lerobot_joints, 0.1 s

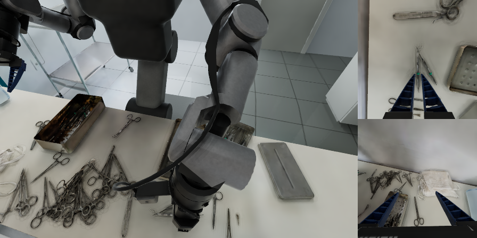R joints 18 -22 -32 -143 124 -71 69, 338 -313 231, 78 21 -59, 28 -96 3, 101. L joints -54 41 -43 -45 -107 -71 -20, 462 292 26, 5 -17 -98, -97 -24 0, 15. Camera 620 328 536, -69 -18 -71, -25 97 0
{"right_j1.pos": 18.3, "right_j2.pos": -21.5, "right_j3.pos": -32.4, "right_j4.pos": -143.0, "right_j5.pos": 124.0, "right_j6.pos": -71.3, "right_j7.pos": 69.4, "right_grip.pos": 100, "left_j1.pos": -54.1, "left_j2.pos": 41.0, "left_j3.pos": -42.7, "left_j4.pos": -45.4, "left_j5.pos": -106.8, "left_j6.pos": -71.1, "left_j7.pos": -19.7, "left_grip.pos": 15}

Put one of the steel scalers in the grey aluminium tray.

{"right_j1.pos": 18.3, "right_j2.pos": -21.5, "right_j3.pos": -32.4, "right_j4.pos": -143.0, "right_j5.pos": 124.0, "right_j6.pos": -71.3, "right_j7.pos": 69.4, "right_grip.pos": 100, "left_j1.pos": -54.6, "left_j2.pos": 38.7, "left_j3.pos": -43.0, "left_j4.pos": -41.1, "left_j5.pos": -107.0, "left_j6.pos": -69.5, "left_j7.pos": -17.7, "left_grip.pos": 16}
